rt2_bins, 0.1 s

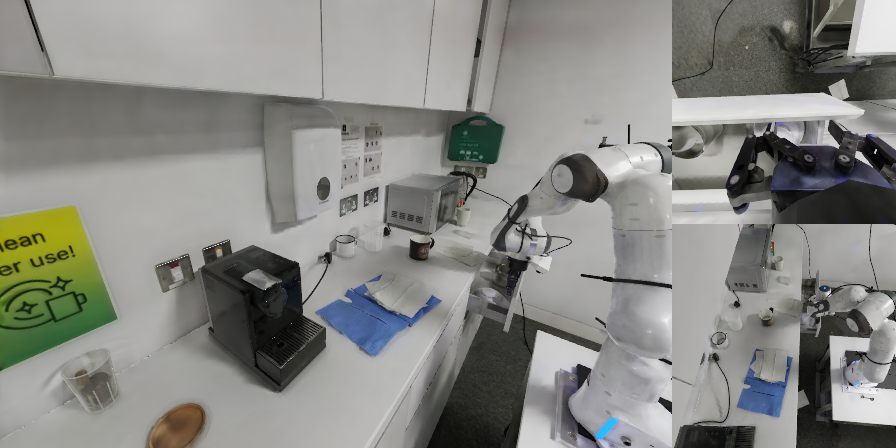R 275 -413 -85, -2 1 -100, 1 100 1, 88. Camera 228 786 590, 60 -72 -36, -77 -64 -1

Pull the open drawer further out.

0 120 127 128 129 128 128 0
